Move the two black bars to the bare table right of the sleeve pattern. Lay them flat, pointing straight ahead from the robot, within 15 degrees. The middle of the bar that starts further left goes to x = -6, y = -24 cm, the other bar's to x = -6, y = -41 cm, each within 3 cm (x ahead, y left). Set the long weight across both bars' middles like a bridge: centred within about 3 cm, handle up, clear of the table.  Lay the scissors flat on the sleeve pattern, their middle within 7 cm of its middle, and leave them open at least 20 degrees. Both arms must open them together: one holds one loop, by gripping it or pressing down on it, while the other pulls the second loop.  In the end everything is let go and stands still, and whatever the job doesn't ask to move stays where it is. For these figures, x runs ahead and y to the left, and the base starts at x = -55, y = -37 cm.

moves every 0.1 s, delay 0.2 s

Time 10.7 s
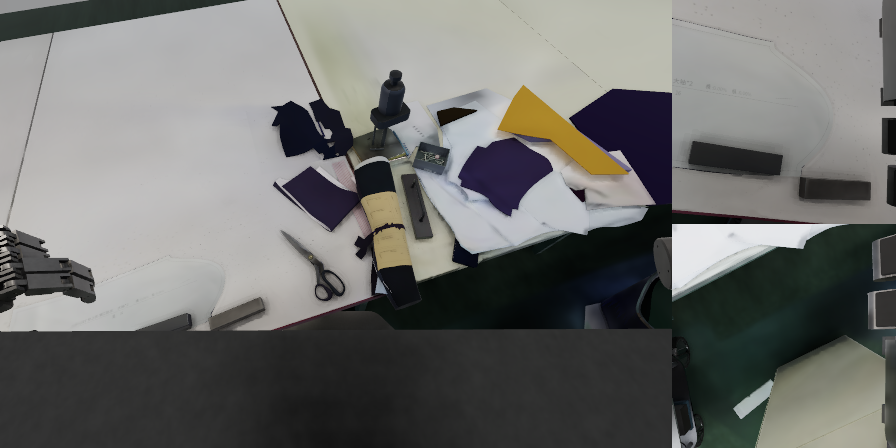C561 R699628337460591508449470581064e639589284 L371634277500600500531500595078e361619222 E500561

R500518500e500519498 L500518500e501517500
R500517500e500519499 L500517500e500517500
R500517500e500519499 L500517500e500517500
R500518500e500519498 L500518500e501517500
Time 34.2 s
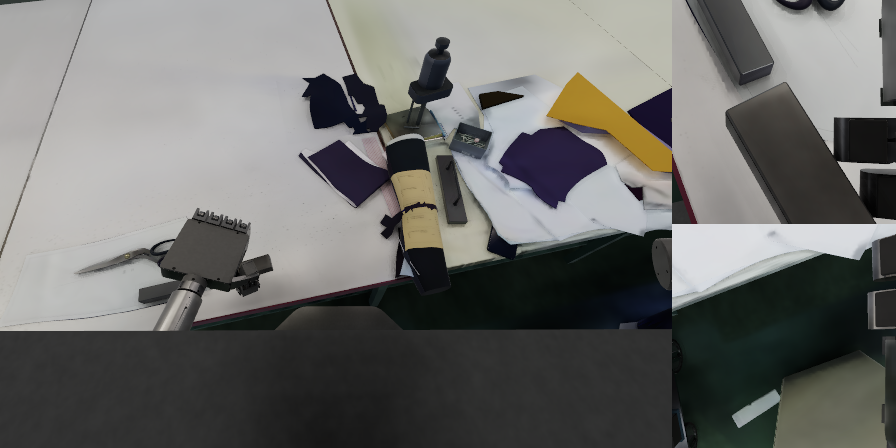C561 R699624334460591509450470581064e638585281 L437660308478596485447501585029e435592198 E500561

L500498501
hold
hold
B501499495
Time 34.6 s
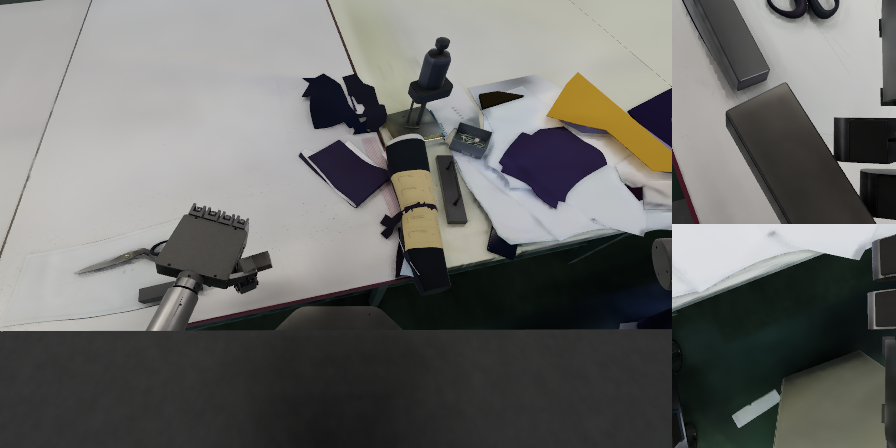C561 R699624334460591509450470581064e638585281 L438657308478596485447501585029e435591197 E500561

B503496489
B505494484
B507492482
B509491480
B510491479
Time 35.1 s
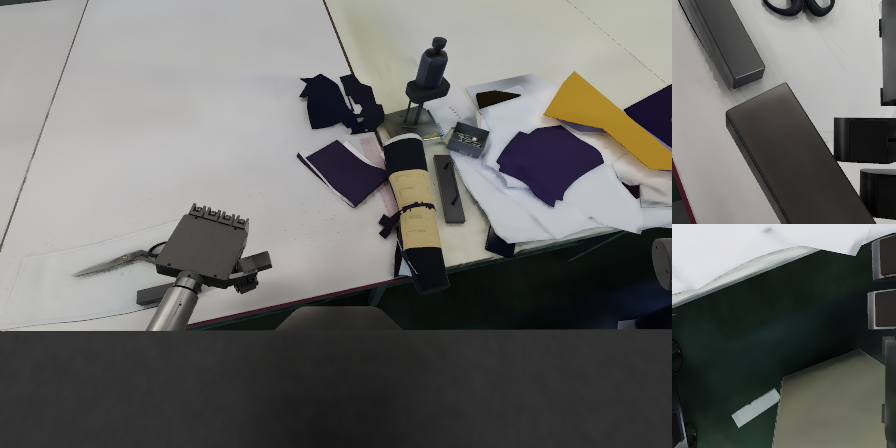C561 R699624333460591509450470582064e638585281 L438657309478596485447501585029e435591197 E500561

B510491479
B510491478
B510491478
B510490478
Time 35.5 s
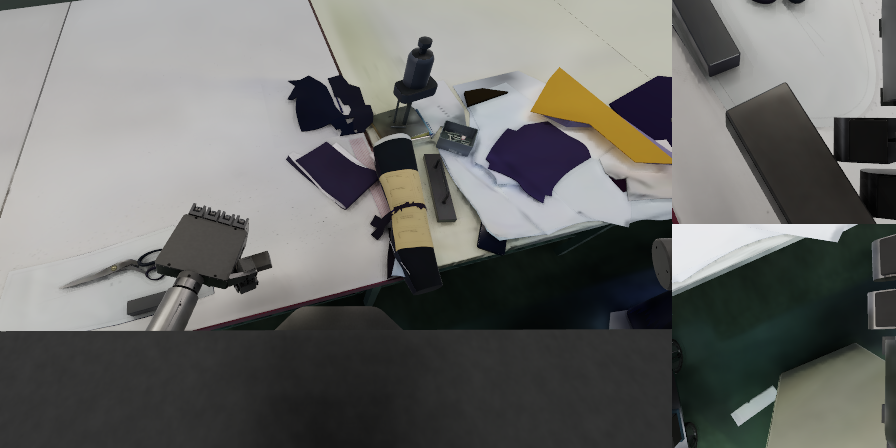C561 R701626334460591509450470581064e640587282 L440659309478596485447501585029e437593198 E500561

B510490479
B510490479
B510491479
B510491479
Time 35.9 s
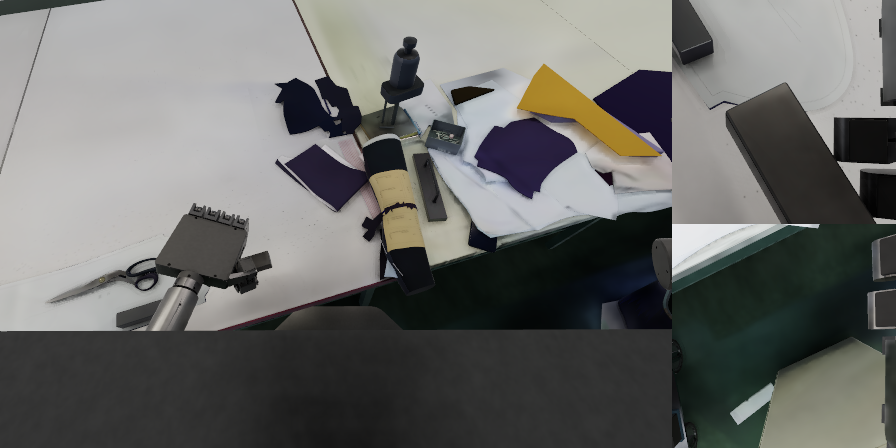C562 R698625337460591508449470581064e638586284 L437659309478596485446501584029e435593197 E500561

B510491478
B510491478
B510491478
B510491478
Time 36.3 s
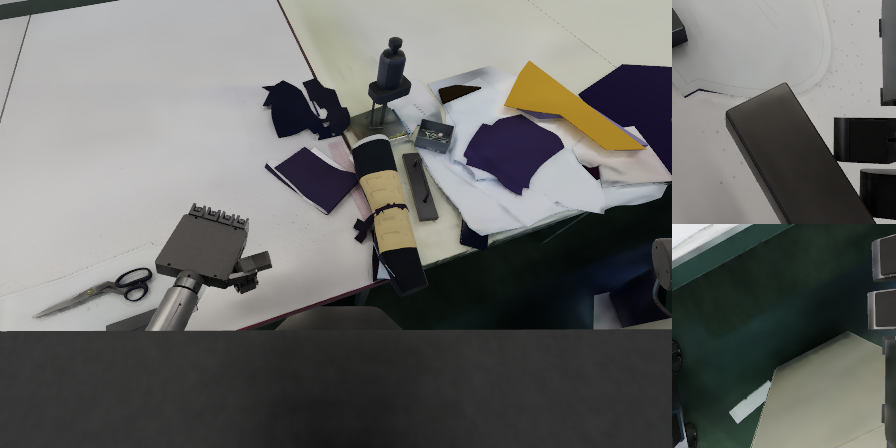C561 R702626338460591508449470581064e642586285 L441659309478596485446501584029e440593198 E500561

B510491478
B510491479
B510491479
B510491479
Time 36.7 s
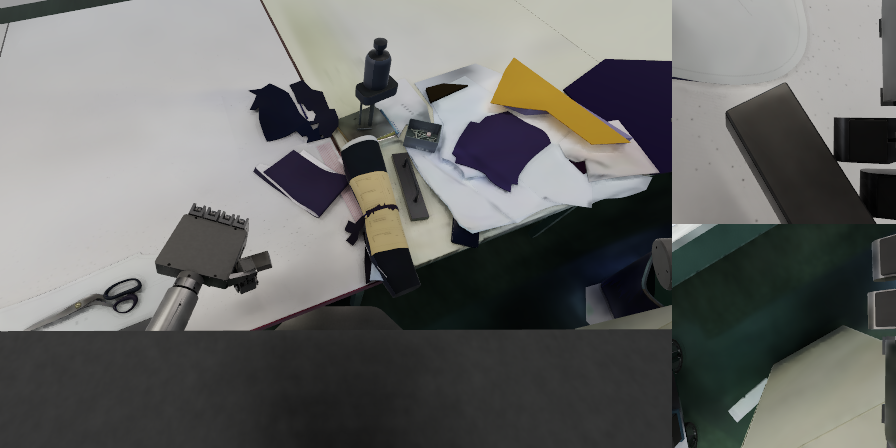C562 R702625333460591508450470581064e642586281 L442658307478596485447501585029e439592196 E500561

B508493484
B506495490
B504497494
hold
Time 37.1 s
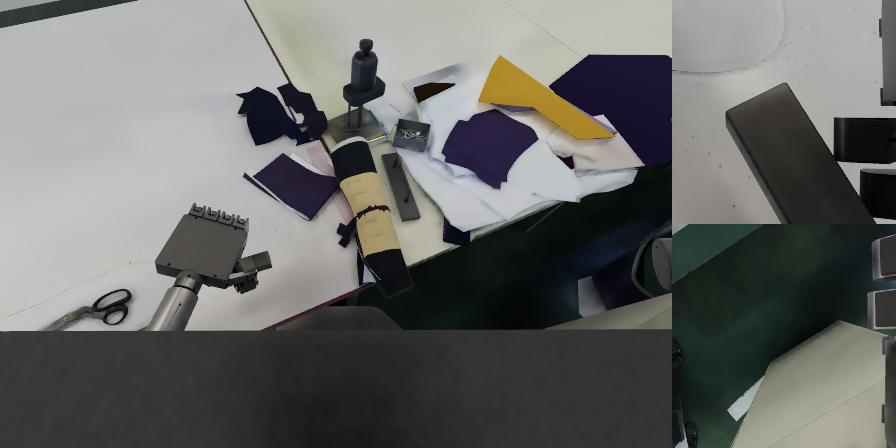C561 R699624337460591508449470581064e639585284 L439657308478596485446501584029e437592196 E500561

hold
hold
hold
hold
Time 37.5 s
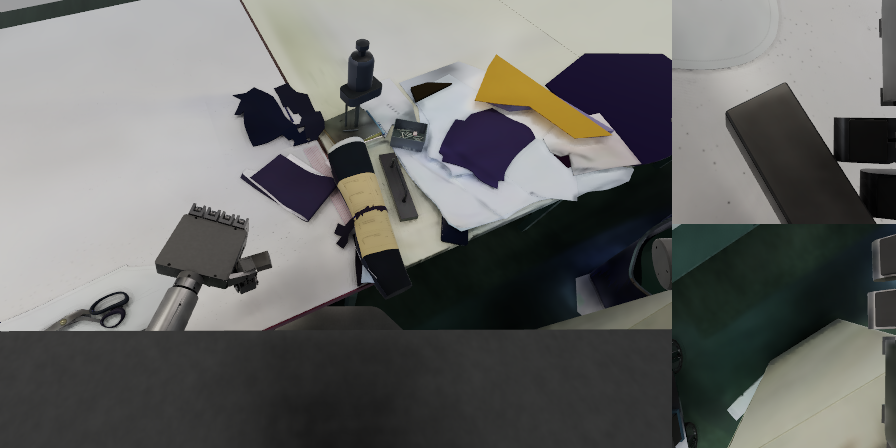C562 R699628338459591508449470580064e639589285 L438662308478596485445501584029e436597197 E500561

L504502501500505500500
L508504503500511500500
L511505507500518501500
L514506509501523501500
L516506512502526501500
L517507512501527501500
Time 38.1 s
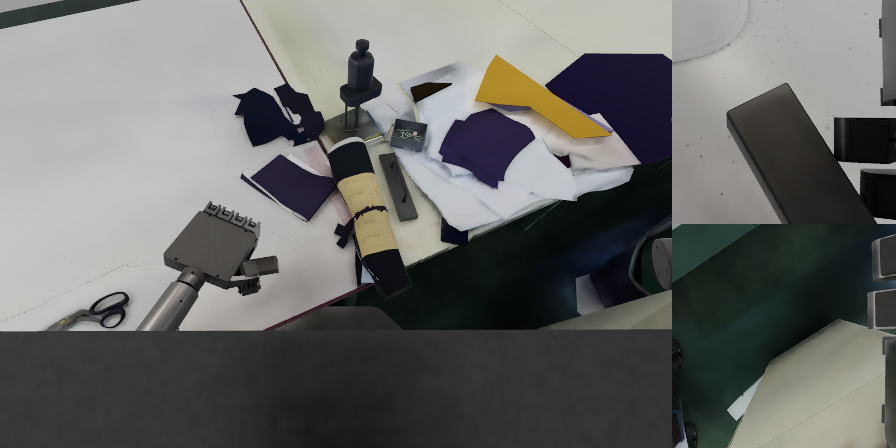C562 R699628338459591508448470580064e639589285 L443664309477597488463503593029e418610200 E500561

L516508512502528502500e407516572
L516508512502528502500e417498582
L514509512502527503500
L514509513501527502500
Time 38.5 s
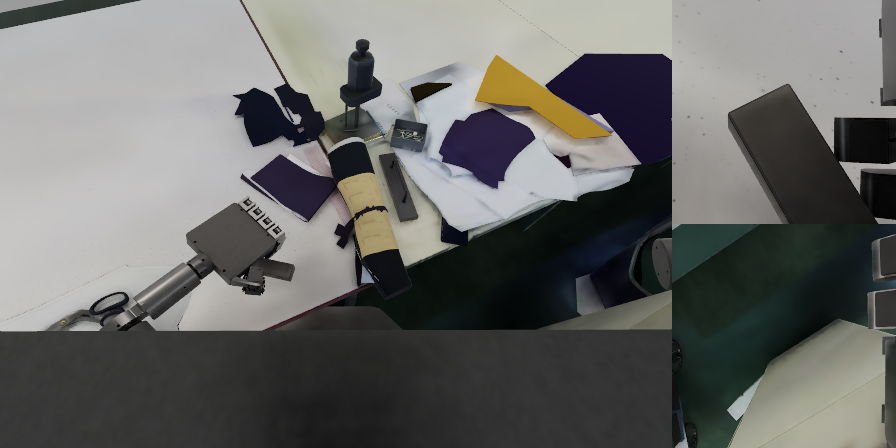C562 R699628338459591508449470580064e639589285 L451668313476597498503502600029e381621224 E500561

L514509511501527502500
L513508514502526502500
L516509512501527501500
L516509513501527501500
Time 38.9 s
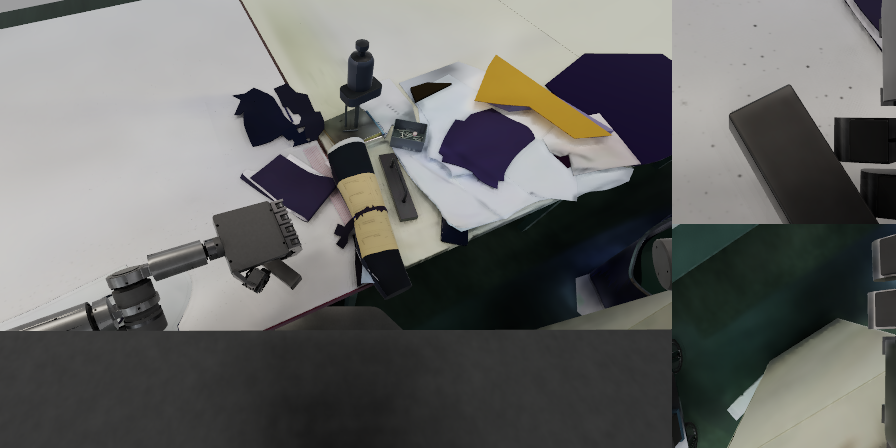C561 R697625340460591508450470581064e637585288 L456669322476597509544502590029e362608263 E500561

L511510511501521501500e534492533
L510506509502518500500e537499520
L508513506501510500500
L508517505500503500500
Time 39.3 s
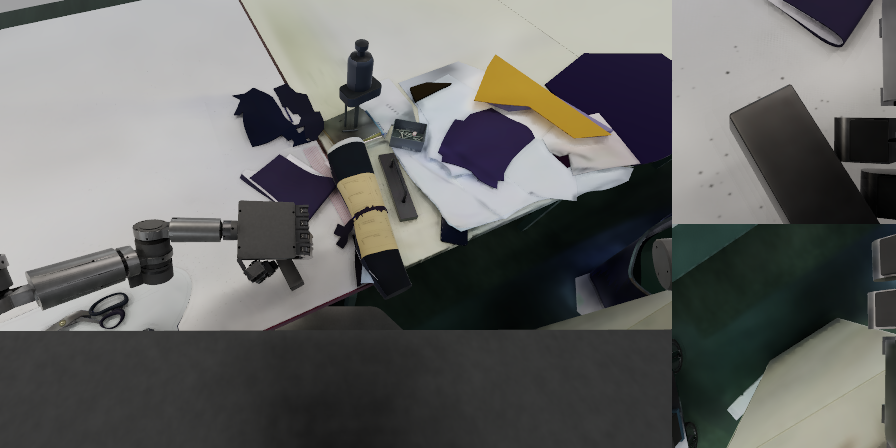C561 R697625340460591508450470581064e637585288 L462673326481596518574502567029e372601282 E500561

L504522502
L501524501
L501518499e523510494
L501512499e519508494
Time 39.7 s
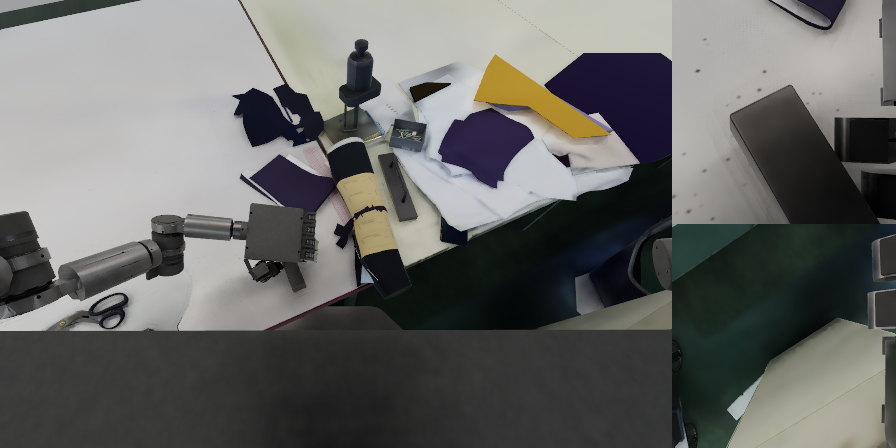C561 R697625340460591508450470581064e637585288 L464681328482596520578501562029e384602285 E500561

L500505501
hold
hold
hold
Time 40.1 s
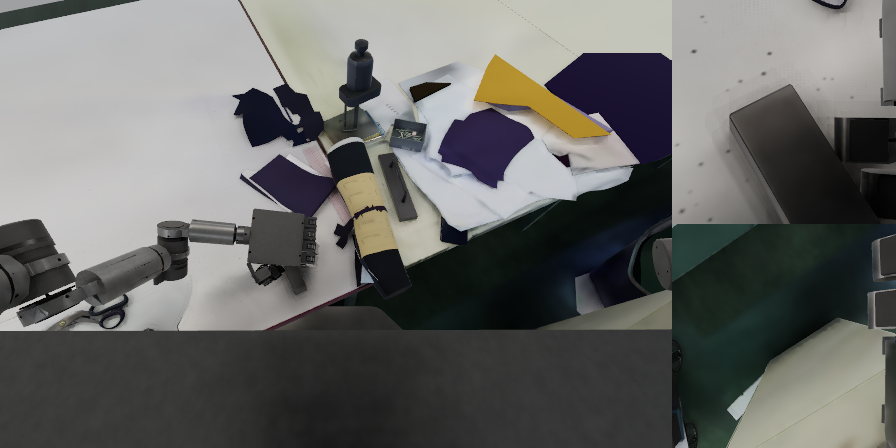C561 R697625340460591508450470581064e637585288 L464685327482596520578502562029e391605283 E500561

L500499500500500500532
L500499500500500500532
L500494500500500500513
L500490500
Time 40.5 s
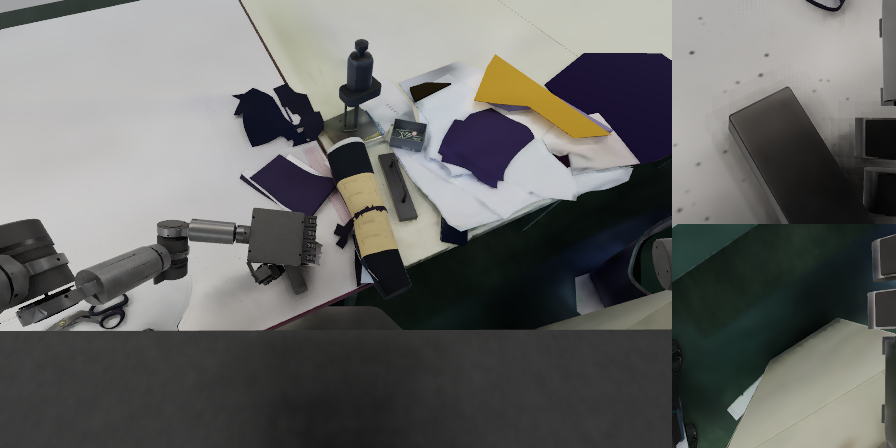C561 R697625340460591508450470581064e637585288 L465684328483597519578501563052e390605283 E500561

L499494500
hold
hold
hold
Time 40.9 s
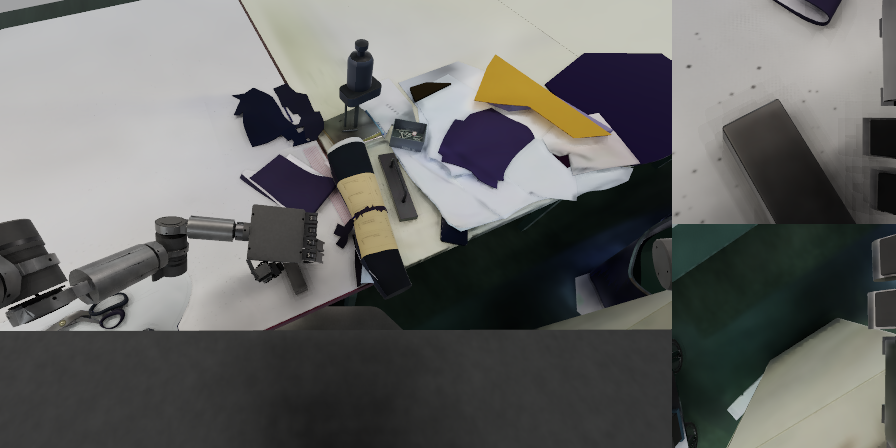C561 R697625340460591508450470581064e637585288 L465681328483597520578501562061e387604283 E500561

hold
L500489500
L500477500
L492475496501498500500
L483476491501496500500
L467487481500492500500
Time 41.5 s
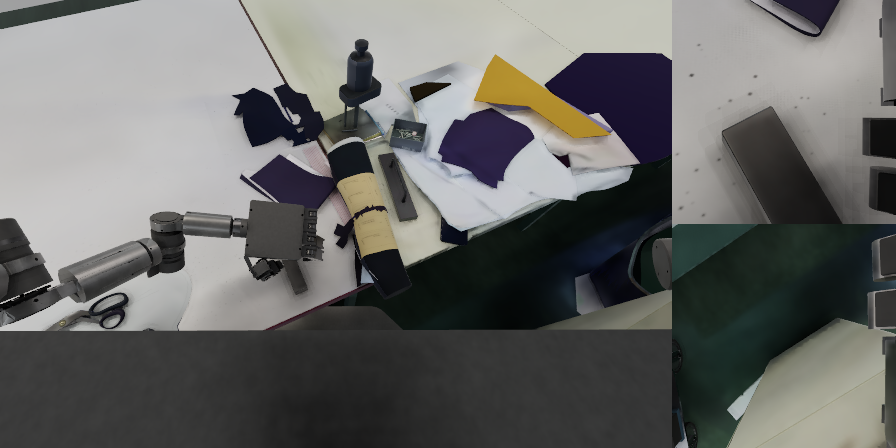C561 R697625340460591508450470581064e637585288 L465675327483597519577501563060e380604282 E500561

L456496475500488500500
L449500470499486501506e451502444
L447499467499486500506e457499437
L446500467500486500500
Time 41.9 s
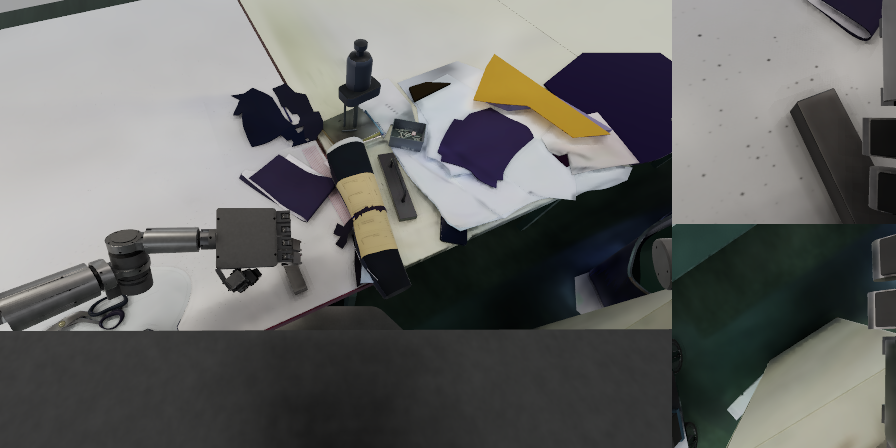C561 R697625341460591508449470581064e637585288 L450669319481597517568501574063e359602269 E500561

L447500467499485501500
L448501467498486501505
L451500466499487500505e484483438
L459501471499485500500e498492435
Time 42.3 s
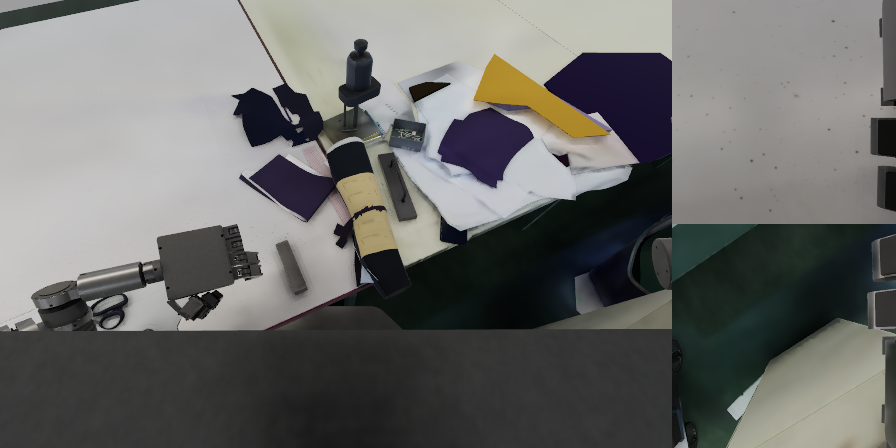C561 R697625341460591508449470581064e637585288 L427668306477596513549500587068e344598243 E500561

L465502475499484501500
L463500475499479500500
L460500474499474500500
L458500472499472500500
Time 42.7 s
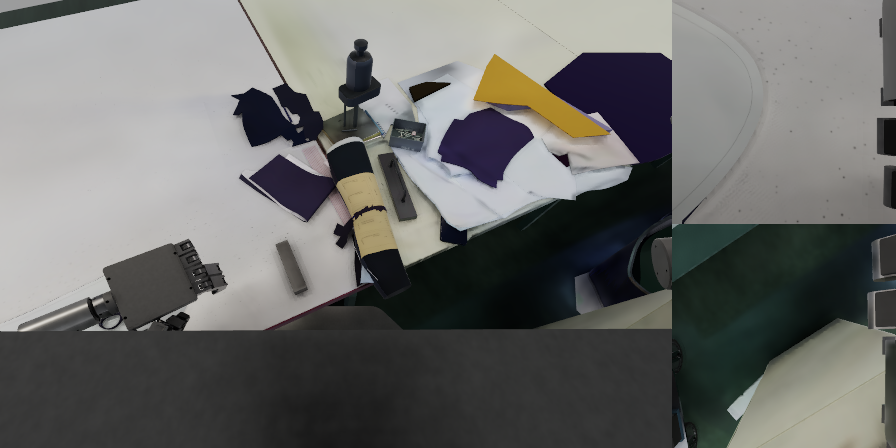C562 R697625341460591508449470581064e637585288 L410667295475596507527500596071e344593216 E500561

L458499473499472500500
L457500474499472500500
L458499474500472500500
L458499474500472501500
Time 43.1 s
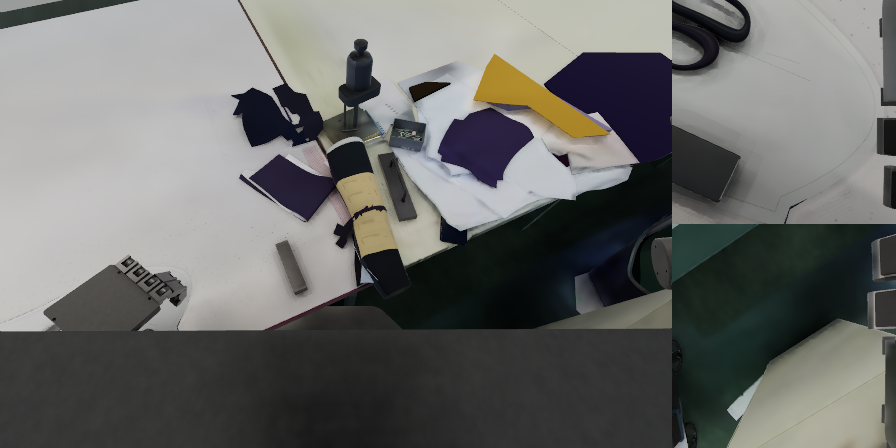C562 R697625341460591508449470581064e637585288 L392667285475597496486501599071e366589188 E500561

L458499474499472500500
L462500477500475500500
L466500480500477500500
L477507487500485500500
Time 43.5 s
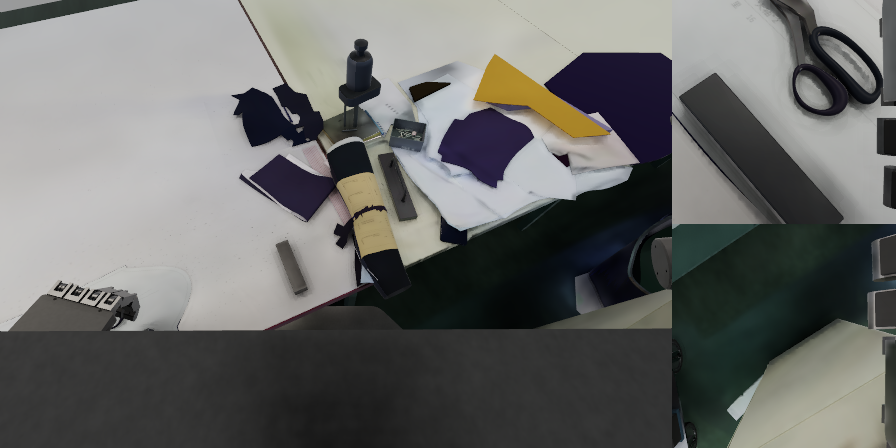C562 R697625341460591508449470581064e637585288 L374666274478596486447501585071e392586178 E500561

L487513493500492501500
L495518498500496500500e516518514
L500522500e514522517
L499513501
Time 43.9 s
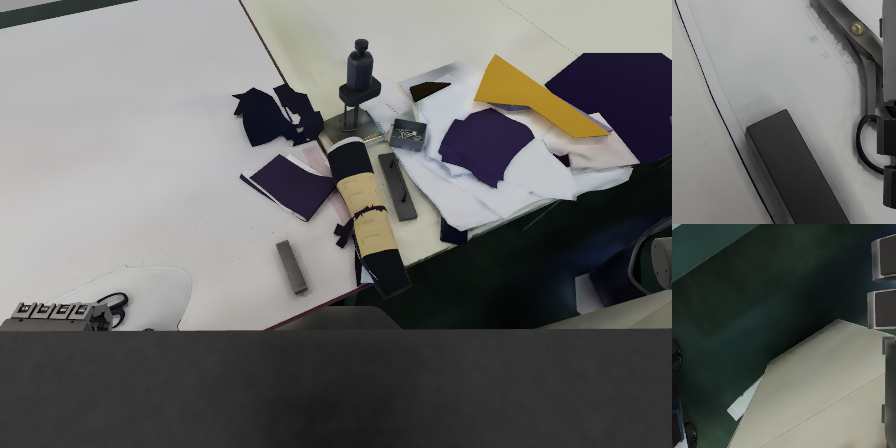C562 R697625341460591508449470581064e637585288 L366670269481596481431501573071e405589180 E500561

L499502501
hold
hold
hold
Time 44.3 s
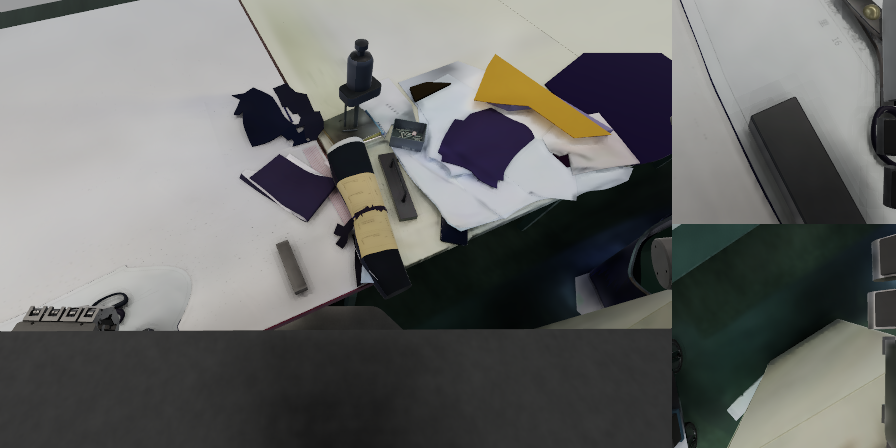C562 R697625341460591508449470581064e637585288 L366675269482596481431501572071e407594184 E500561

L499508503500502500500
L497515505500504500500
L497515504500503500500
L498514503500502500500e504517515
L499514501e510518517
L498513501
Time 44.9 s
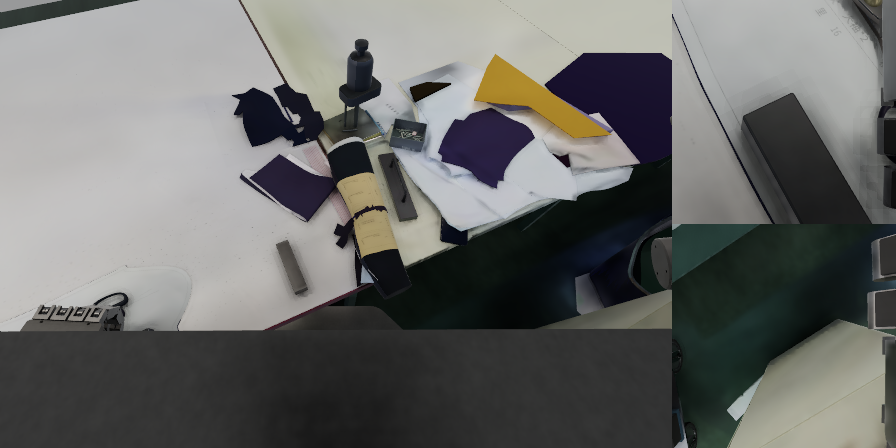C562 R697625341460591508449470581064e637585288 L365680270481596482434501575071e404598186 E500561

L498508503500500500480
L497503505500500500481
L498501504500500500465e506507509
L500500501500500500471e508506508
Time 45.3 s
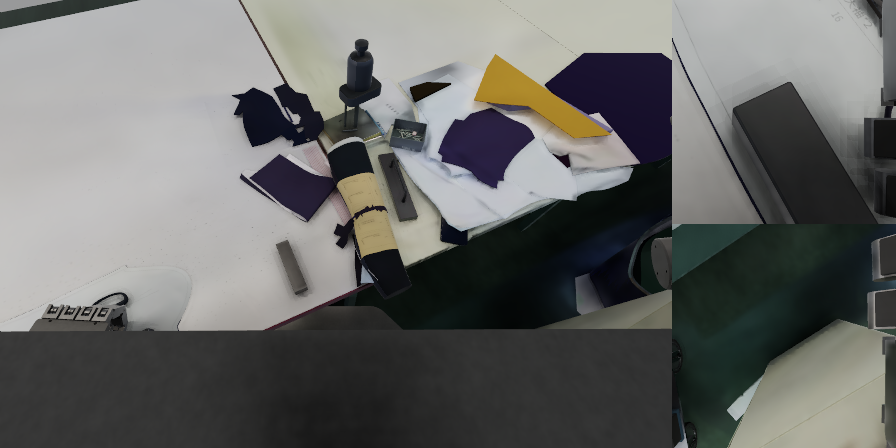C562 R697625341460591508449470581064e637585288 L364684271481597482434501575055e406603191 E500561

L499500500500499500488
hold
hold
hold
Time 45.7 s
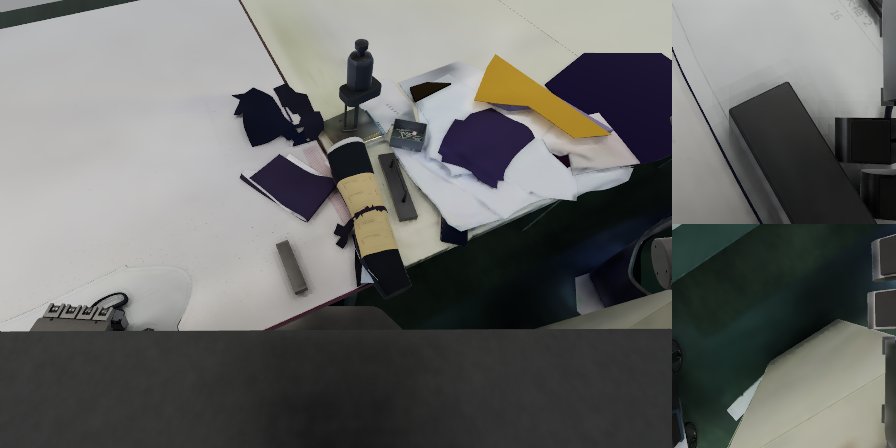C561 R697625341460591508449470581064e637585288 L364684271481596482434501575028e408604193 E500561

L500500500500500500507
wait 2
L500493501
L500487501
L500479500
L500472500
L500475500e509494496
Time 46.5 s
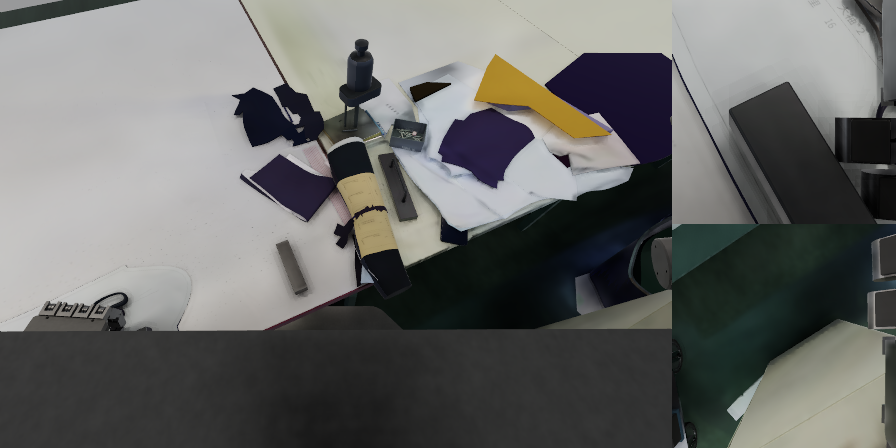C562 R697625341460591508449470581064e637585288 L364681272481596482434501575028e409603191 E500561

L499481500e508497499
L498491499
L500498500
hold
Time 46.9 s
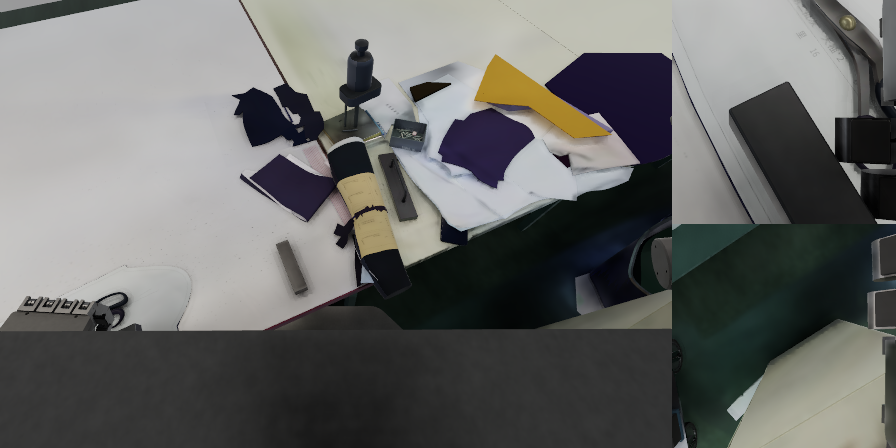C562 R697625341460591508449470581064e637585288 L364671272481596482434501575028e411599189 E500561

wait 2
L507500504501505500500
L513500508501510500500
L522500514500516500500
L529500518500521500500
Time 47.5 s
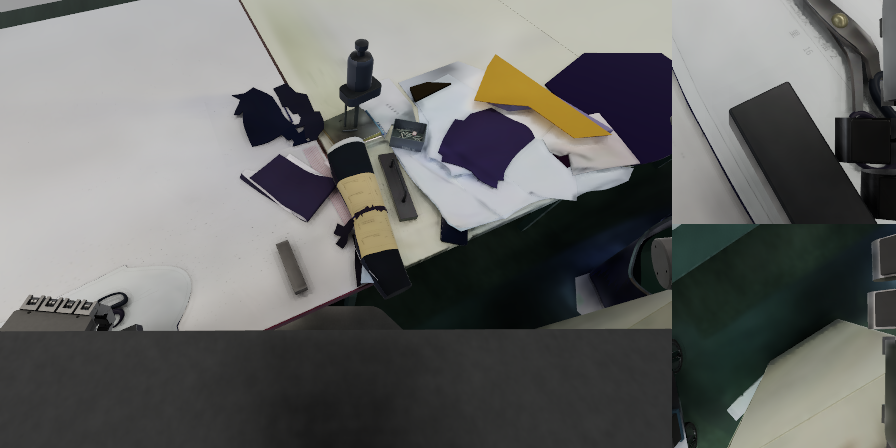C562 R697625341460591508449470581064e637585288 L365671272480596483438501578028e409600189 E500561

L533500521500524500500
L534500522500526500500
L534500522500526500500
L534500522500526500500
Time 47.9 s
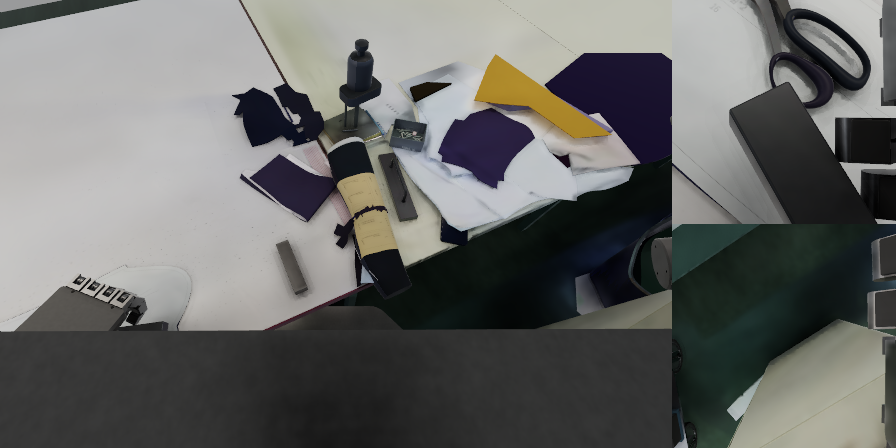C562 R697625341460591508449470581064e637585288 L378671280476596490467501594028e396602189 E500561

L535500523501526500500
L535500523501526501500e465518534
L535500524500526501500
L534499525501526500500
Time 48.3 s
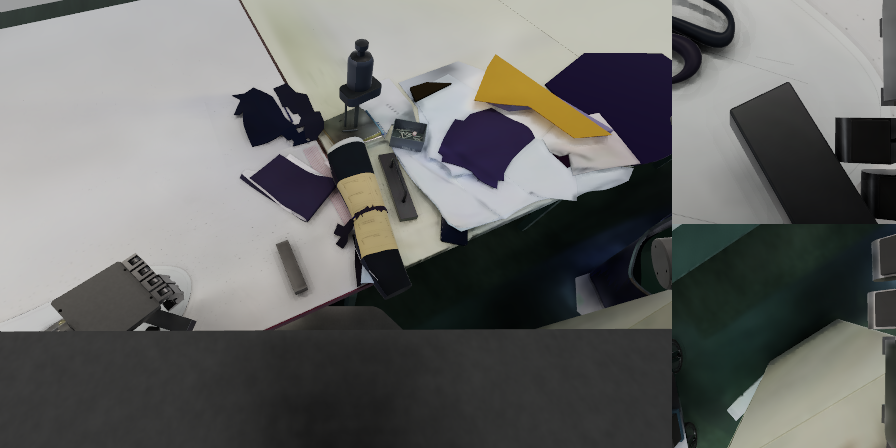C561 R697625341460591508449470581064e637585288 L394672290474597500506501600028e378608198 E500561

L534499524501526500500
L534500523500526500500
L534499524501526500500
L534498525501526500500
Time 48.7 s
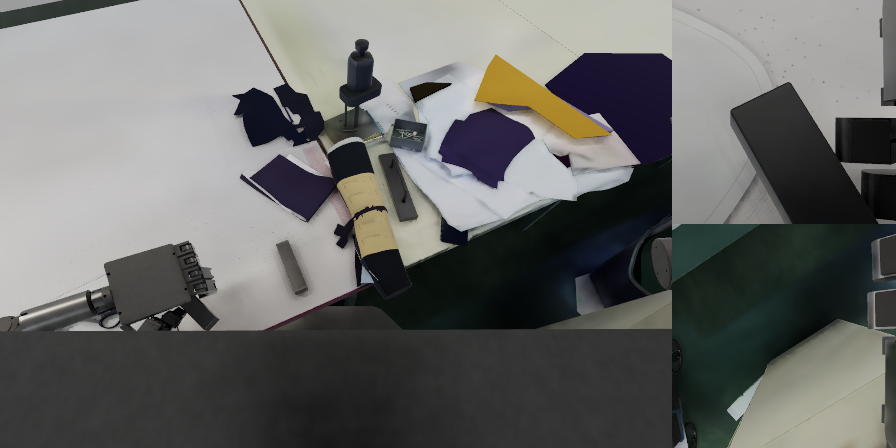C561 R697625341460591508449470581064e637585288 L409672299477597510545501590028e366614219 E500561

L528500522501522500500
L523501519501518500500
L515510512500510500500
L509517508501504500500
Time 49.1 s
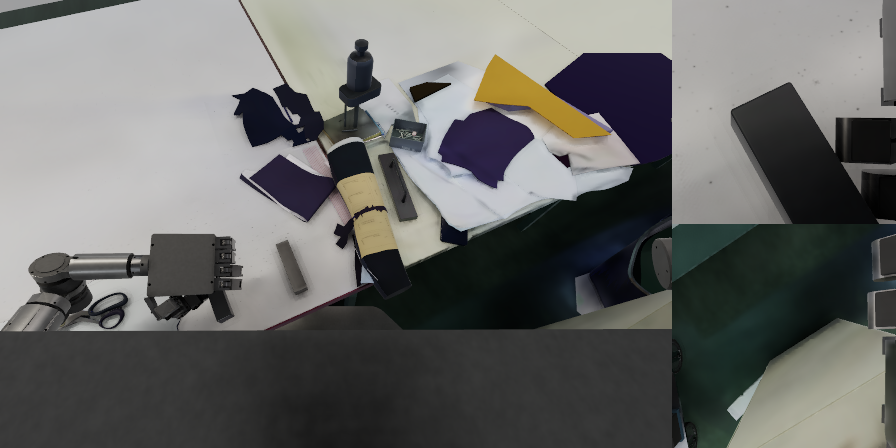C561 R697625341460591508449470581064e637585288 L422673308482597518574501568028e365617245 E500561

L505520502
L502520500
L500516500
L500511500
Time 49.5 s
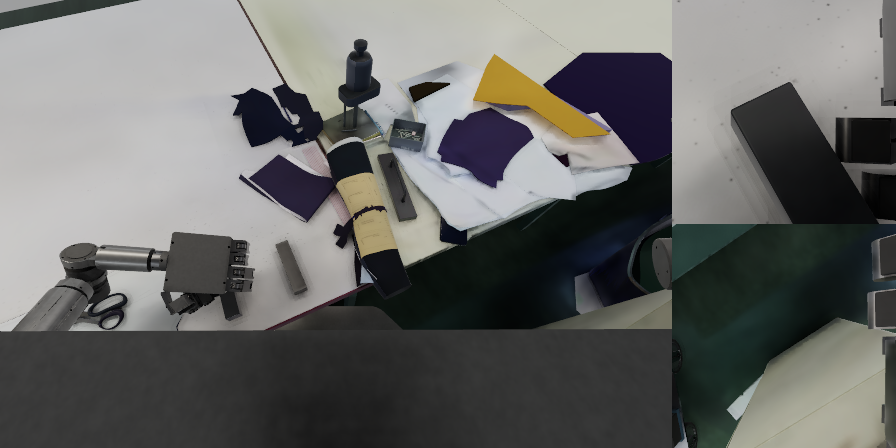C561 R697625341460591508449470581064e637585288 L425681310483596520578501562028e370617254 E500561

L500506501
L501501500
hold
hold
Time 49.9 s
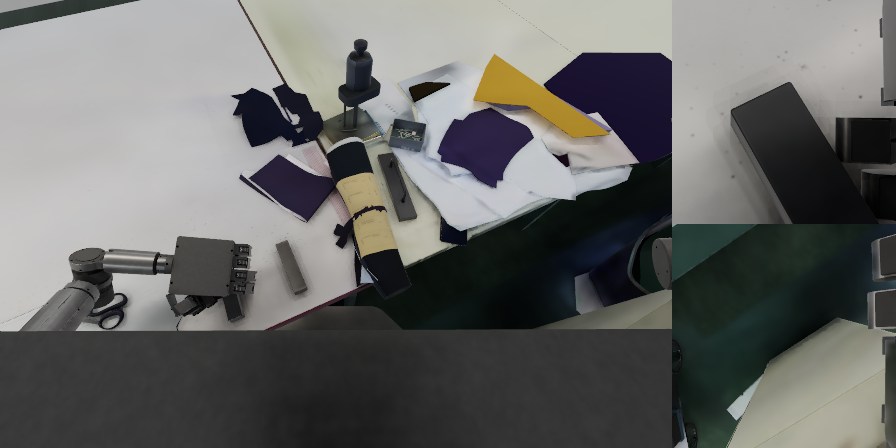C561 R697625341460591508449470581064e637585288 L425685310483596520578501562028e371617256 E500561

hold
hold
L500499500500500500532
L500498500500500500532
L499491500500500500513
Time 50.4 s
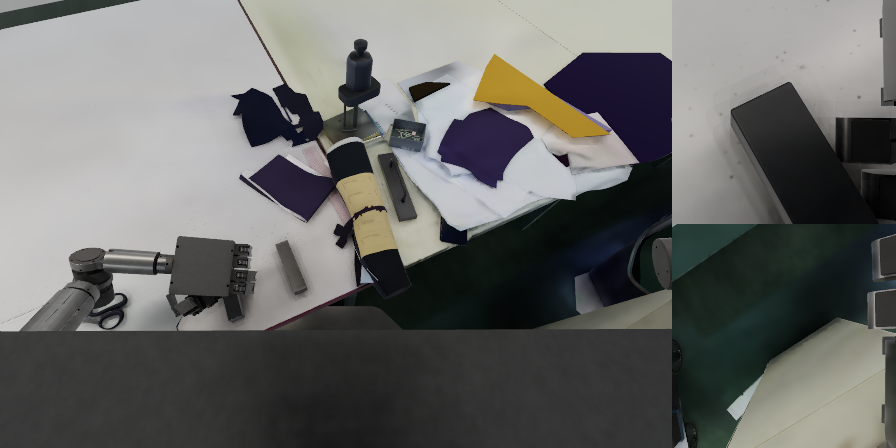C561 R697625341460591508449470581064e637585288 L426684310483597520578501562037e371617256 E500561

L499483500
L499471500
L500462500
L500461500
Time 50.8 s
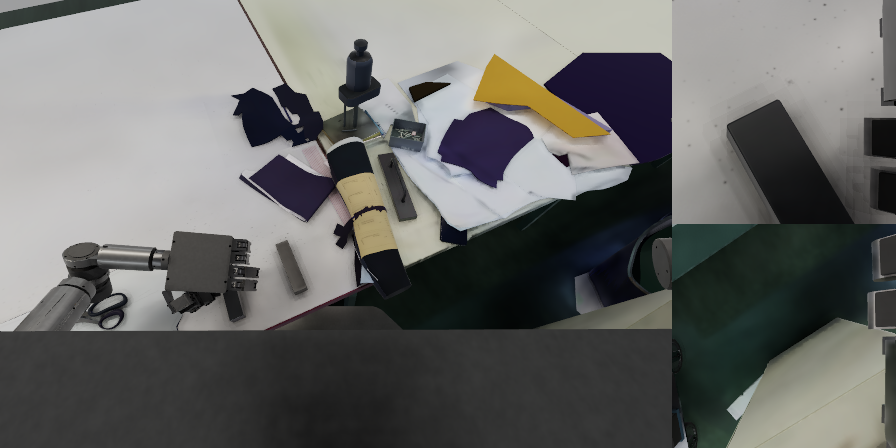C561 R697625341460591508449470581064e637585288 L426678310484597519578501562060e370617255 E500561

L499462500
L499471501
L499480501
L499491500
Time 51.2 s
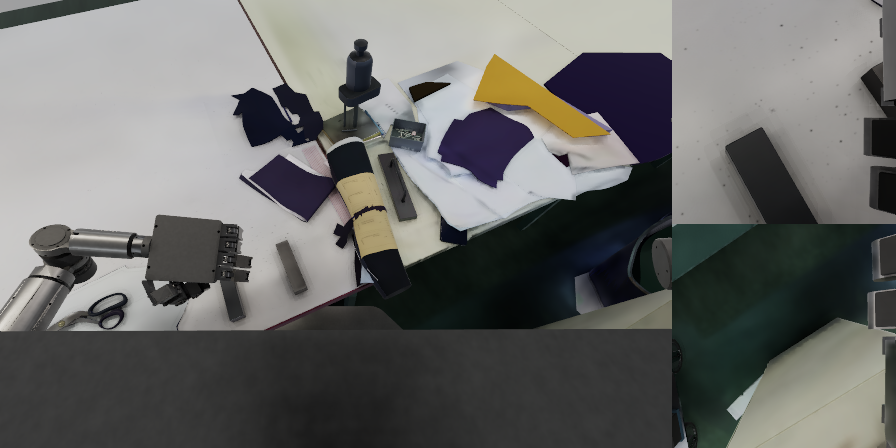C562 R697625341460591508449470581064e637585288 L426661310484597519578500562060e365615253 E500561

hold
hold
hold
R508503497
